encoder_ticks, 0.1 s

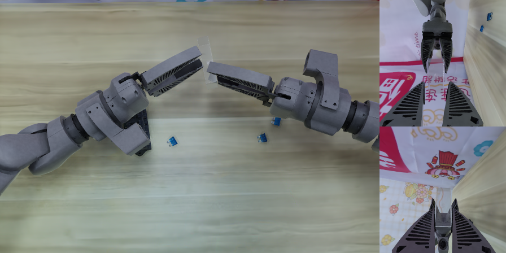R joints -20 -73 -107 -69 130 -36 62, 295 -234 147, 52 85 -8, 7 -13 -99, 40. L joints 36 14 80 -39 53 -34 49, 330 -198 143, 32 -94 15, 7 -13 -99, 55. Base. Camera 35 -121 786, 25 -7 -96, -19 -98 2
1824,1219,826,1258,3528,1642,2759,40,2458,2204,2957,1609,2655,1661,2603,55,0,0,2048

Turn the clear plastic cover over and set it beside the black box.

1824,1219,826,1258,3528,1642,2759,36,2455,2158,2911,1668,2705,1640,2612,55,0,0,2048
